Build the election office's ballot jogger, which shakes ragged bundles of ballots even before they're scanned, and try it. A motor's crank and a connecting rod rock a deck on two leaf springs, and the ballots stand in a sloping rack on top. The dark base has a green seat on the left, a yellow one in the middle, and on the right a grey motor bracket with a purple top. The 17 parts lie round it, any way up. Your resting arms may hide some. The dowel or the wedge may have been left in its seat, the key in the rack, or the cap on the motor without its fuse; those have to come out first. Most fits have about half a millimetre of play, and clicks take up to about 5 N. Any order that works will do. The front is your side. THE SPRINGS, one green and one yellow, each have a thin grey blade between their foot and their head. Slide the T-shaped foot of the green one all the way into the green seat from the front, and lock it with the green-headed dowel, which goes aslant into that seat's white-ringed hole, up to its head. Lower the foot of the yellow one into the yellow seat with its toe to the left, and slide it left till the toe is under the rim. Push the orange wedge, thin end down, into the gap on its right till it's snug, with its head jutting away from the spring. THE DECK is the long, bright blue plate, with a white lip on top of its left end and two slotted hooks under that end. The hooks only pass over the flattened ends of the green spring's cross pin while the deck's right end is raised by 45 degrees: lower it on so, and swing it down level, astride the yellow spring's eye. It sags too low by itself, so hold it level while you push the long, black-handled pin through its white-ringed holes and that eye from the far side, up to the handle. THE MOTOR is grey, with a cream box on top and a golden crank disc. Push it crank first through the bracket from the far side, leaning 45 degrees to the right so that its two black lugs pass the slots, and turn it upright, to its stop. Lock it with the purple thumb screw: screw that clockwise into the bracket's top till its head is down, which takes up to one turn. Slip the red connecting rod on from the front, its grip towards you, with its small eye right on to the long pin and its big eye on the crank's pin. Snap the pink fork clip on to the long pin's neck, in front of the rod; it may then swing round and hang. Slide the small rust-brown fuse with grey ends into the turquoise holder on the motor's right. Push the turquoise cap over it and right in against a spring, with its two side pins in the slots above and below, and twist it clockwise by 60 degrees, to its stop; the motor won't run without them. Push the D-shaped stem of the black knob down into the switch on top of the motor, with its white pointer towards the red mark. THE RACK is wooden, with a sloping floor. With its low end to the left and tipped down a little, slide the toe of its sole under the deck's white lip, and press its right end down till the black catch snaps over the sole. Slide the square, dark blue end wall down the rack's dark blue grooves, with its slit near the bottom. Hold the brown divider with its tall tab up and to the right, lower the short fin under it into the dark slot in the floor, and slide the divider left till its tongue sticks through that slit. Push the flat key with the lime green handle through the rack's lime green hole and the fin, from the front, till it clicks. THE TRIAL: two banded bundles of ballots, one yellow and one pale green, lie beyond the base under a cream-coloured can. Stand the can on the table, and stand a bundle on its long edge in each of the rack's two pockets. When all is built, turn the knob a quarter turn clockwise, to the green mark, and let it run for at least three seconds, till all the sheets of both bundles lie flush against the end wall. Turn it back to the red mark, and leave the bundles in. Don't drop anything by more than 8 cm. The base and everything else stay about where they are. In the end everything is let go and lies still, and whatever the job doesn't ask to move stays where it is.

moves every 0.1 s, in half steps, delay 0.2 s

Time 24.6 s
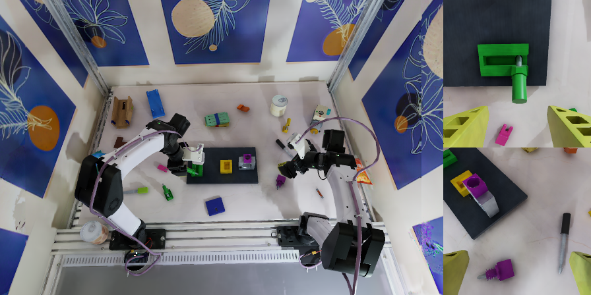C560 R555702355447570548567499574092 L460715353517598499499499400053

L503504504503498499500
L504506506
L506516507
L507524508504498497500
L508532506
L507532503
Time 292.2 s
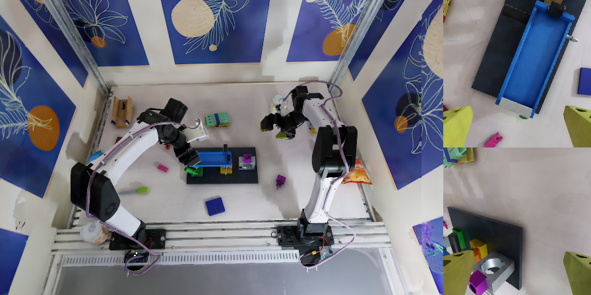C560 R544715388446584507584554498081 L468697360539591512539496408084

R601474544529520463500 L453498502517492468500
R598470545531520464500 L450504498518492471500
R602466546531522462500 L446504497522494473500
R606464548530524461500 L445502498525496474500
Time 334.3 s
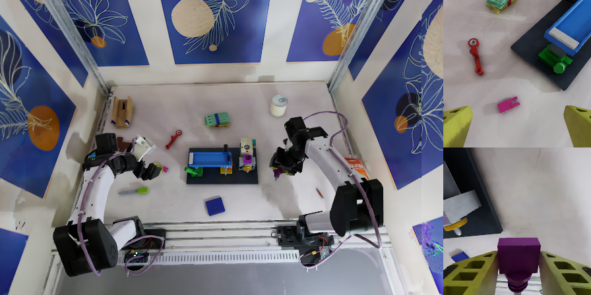C560 R547713345473596503592527472034 L433702355555570547566498425085

R480456524525490523490
R481454526526490524490
R478454527527488522490
R479452530530488521490
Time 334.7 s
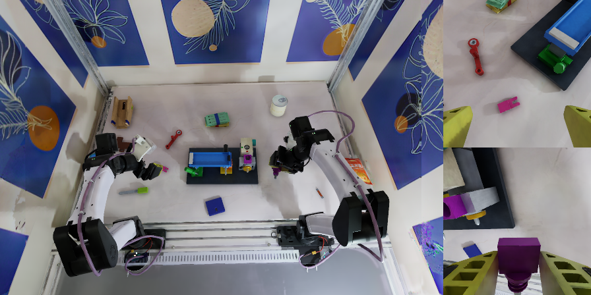C560 R545708346464593510590537478034 L433702355555570547566498425085

R477452534532488522490
R478450536534488521490
R474436541542484524490
R470424544551482529490
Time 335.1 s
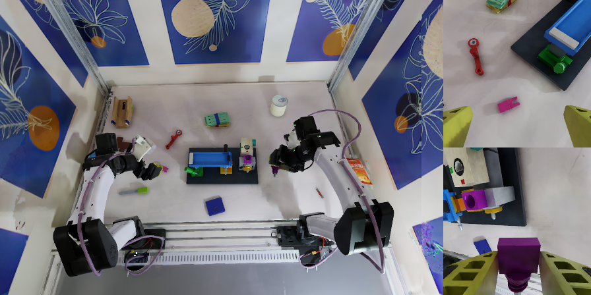C560 R543703346456589516588546485034 L433702355555570547566498425085

R470426544549482528490
R473430543546482524490
R474440541542484520490
R477444540540484519490
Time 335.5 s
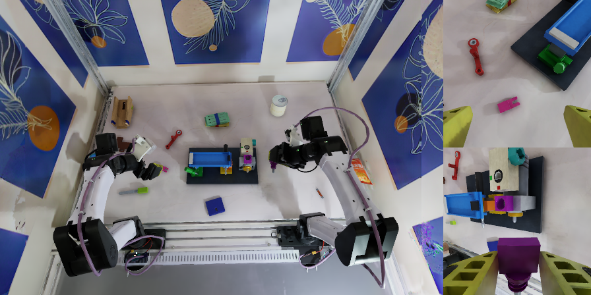C560 R540695348446580526583556499034 L433702355555570547566498425085

R478442541542486518490
R480442542545486517490
R481444540545486517490
R481448540545484517490
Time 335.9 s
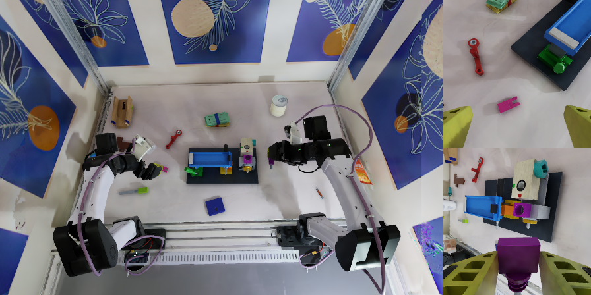C560 R537689349439573533579561511034 L433702355555570547566498425085

R480460537544484514490
R481470535542484513490
R485476531535488510490
R489476528529490509490
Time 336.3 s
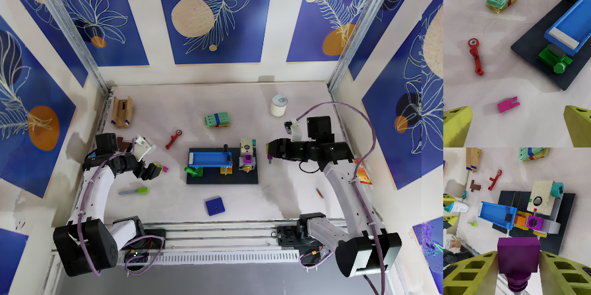C560 R535684352433563539574562525034 L433702355555570547566498425085

R493478528523494507490
R495482524520496505490
R496486522518496504490
R497488521515496505490
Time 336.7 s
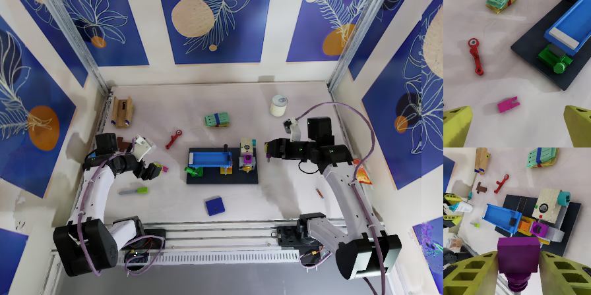C560 R534682353431559541572562531034 L433702355555570547566498425085

R498488519514498504490
R499488517512498503490
R498492513508498502490
R498496508
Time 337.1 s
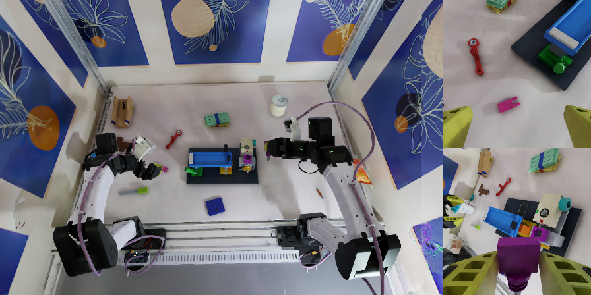C560 R534681354429556543571562534034 L433702355555570547566498425085

R500500504
hold
R500504500
R500504500
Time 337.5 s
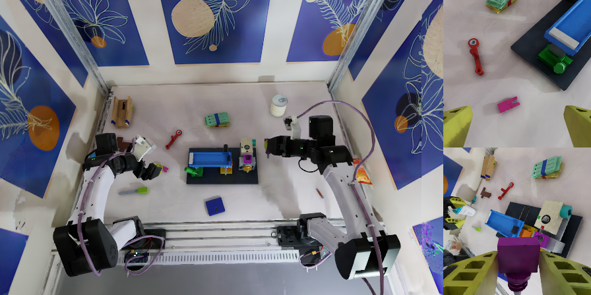C560 R533680355429554545570561538034 L433702355555570547566498425085

R500504500
hold
hold
hold
hold
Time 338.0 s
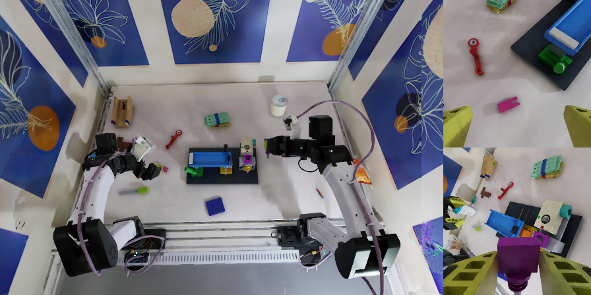C560 R533680356429554544570561537034 L433702355555570547566498425085

R496498503508498502490
R493494506515494505490
R490494506523490507490
R486490507530488507490
R486482507534488507490
R486476507538486509490
R484474506540486508490
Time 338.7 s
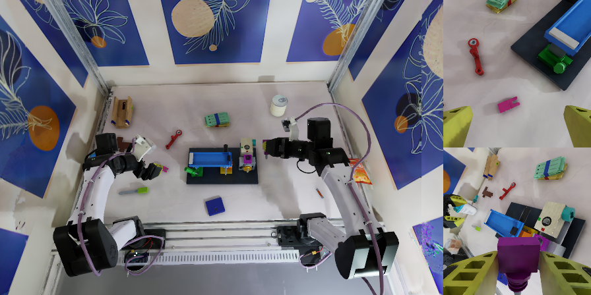C560 R532683356426551544567561543034 L433702355555570547566498425085

R484476506540484508490
R484476506540486508490
R484474506540484508490
R483474503540484508490
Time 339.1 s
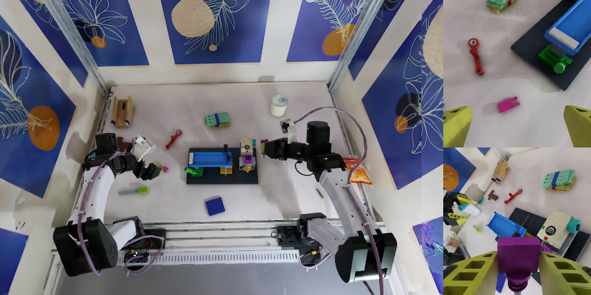C560 R530683357422542546562557554034 L433702355555570547566498425085

R483472503540484508490
R482474500541484506490
R482476500541484506490
R482476500541484506490
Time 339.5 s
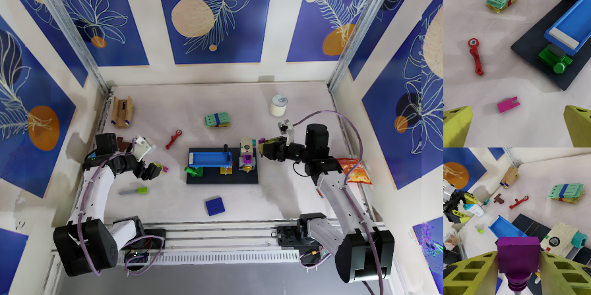C560 R528683358418533546557551565034 L433702355555570547566498425085

R484478501539484505490
R483480503539484505490
R483484503538484505490
R484488501538486505490
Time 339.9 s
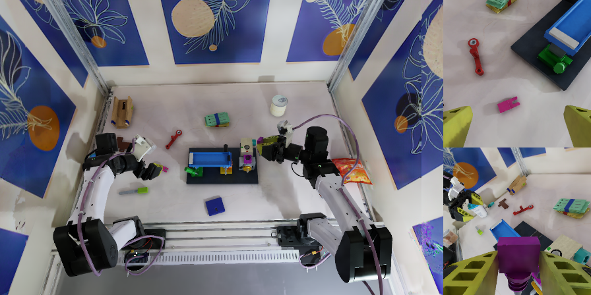C560 R526682358414524545551542575034 L433702355555570547566498425085

R483486499538486505490
R483486499538484505490
R481484498538484505490
R477488498545480504490
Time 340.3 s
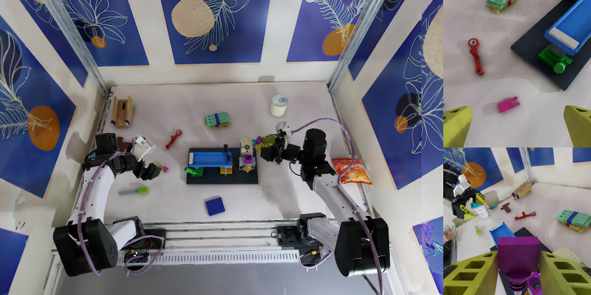C560 R525683359411516543546532583034 L433702355555570547566498425085

R473490496553478505490
R471492495557476505490
R471490495562476505490
R476498495558478503490
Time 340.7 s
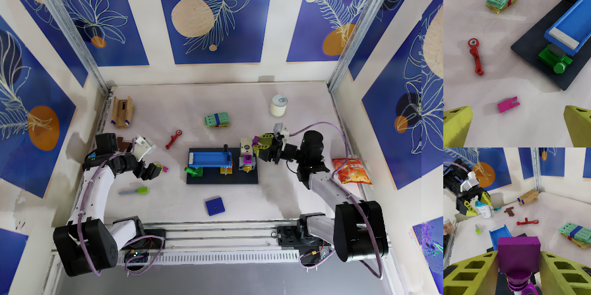C560 R522685360407509537538519591034 L433702355555570547566498425085

R478512496552482503490
R485524495534488503490
R488526492521492501490
R493518492515496501490
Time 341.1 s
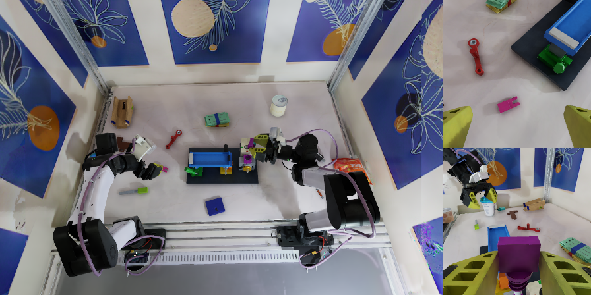C560 R519690361404501528528502596034 L433702355555570547566498425085

R493510492511498501490
R494514495
R494518495500500500490
R495520496
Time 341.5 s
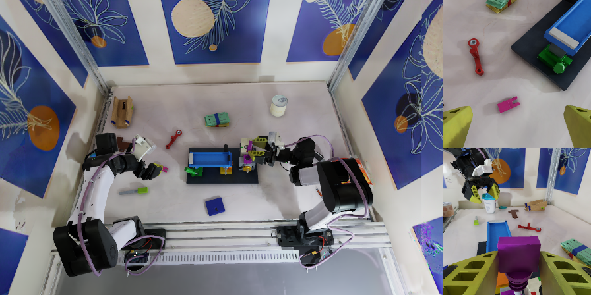C560 R519693361403499526526497597034 L433702355555570547566498425085

R495520496496500500490
R495520497
R495522496494500499490
R495516496
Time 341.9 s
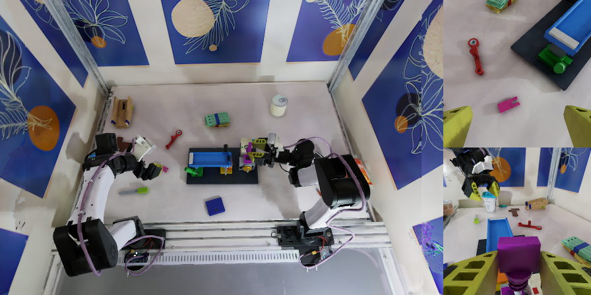C560 R518696361403500526526497597034 L433702355555570547566498425085

R495510496
R495508496
R495508496
R495508496
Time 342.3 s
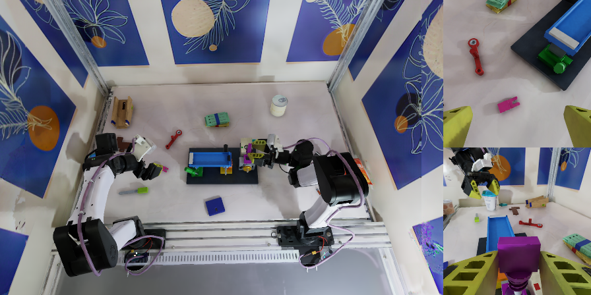C560 R518697361403500526526499597033 L433702355555570547566498425085

R496506498
hold
hold
hold
hold
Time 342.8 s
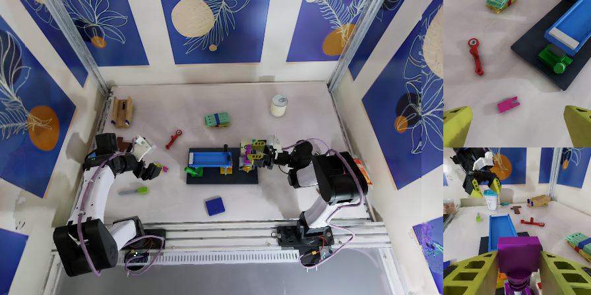C560 R518698360403501525525500597033 L433702355555570547566498425085

R500500500502500501490
R497502501
R497504501504500502490
R497506501
R499508502
R499508502
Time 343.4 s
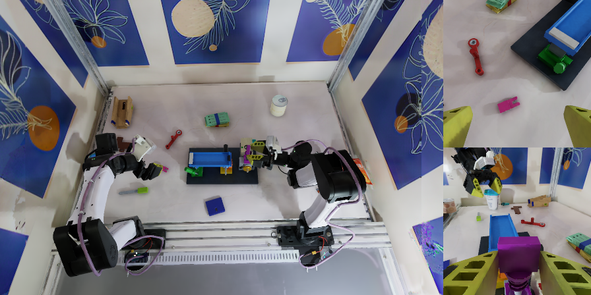C560 R517699360403500524524499597034 L433702355555570547566498425085

R499506502501500503490
R499506502499500502490
R499506502496500503490
hold
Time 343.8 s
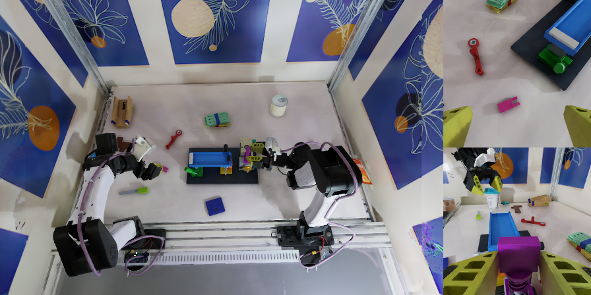C560 R517701360403500524524498597034 L433702355555570547566498425085

hold
hold
hold
hold
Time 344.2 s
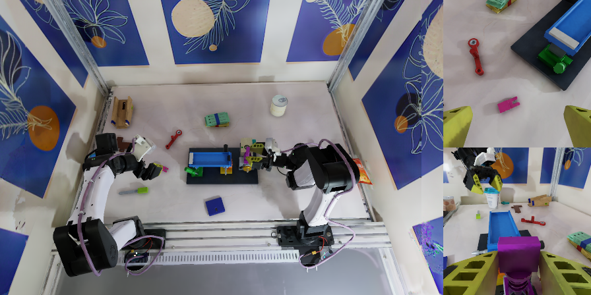C560 R517702360403499524524498597034 L433702355555570547566498425085

hold
hold
hold
R504502502
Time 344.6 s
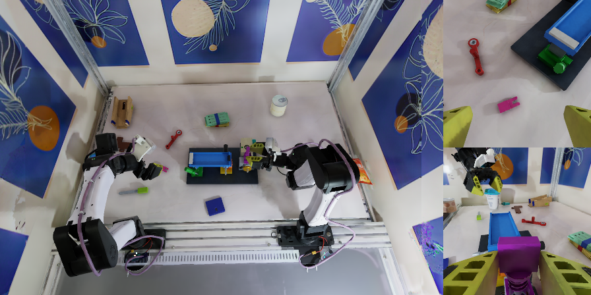C560 R517702360403499524524499597034 L433702355555570547566498425085

R505502504501502498490
R505506504
R505508504
R505508504
R505506504
R505504504
R505502504
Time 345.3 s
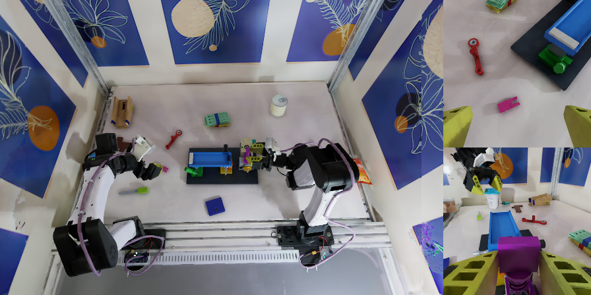C560 R517703360403499524524501597034 L433702355555570547566498425085

R503502504
hold
hold
hold
hold
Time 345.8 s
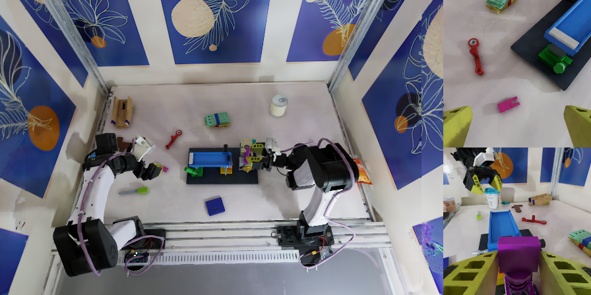C560 R517703360403499524524500597034 L433702355555570547566498425085

R502502501
R502504501
R502506501
R500504500
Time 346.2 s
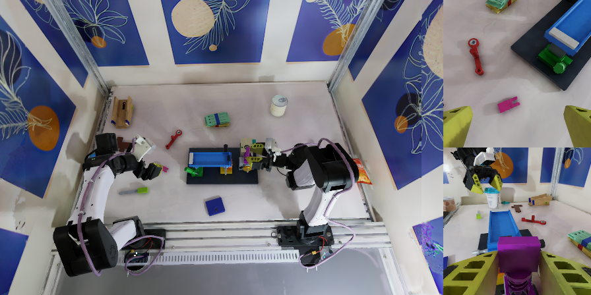C560 R517703360403499524524499597034 L433702355555570547566498425085

R502502501
R502500501
R502502501
hold
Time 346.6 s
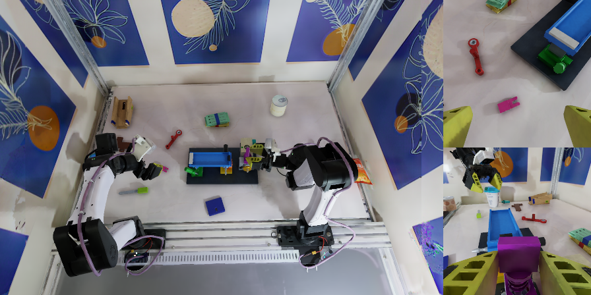C560 R517704360403500524524500597034 L433702355555570547566498425085

R500504500
R500506500
R500508500
R500508500
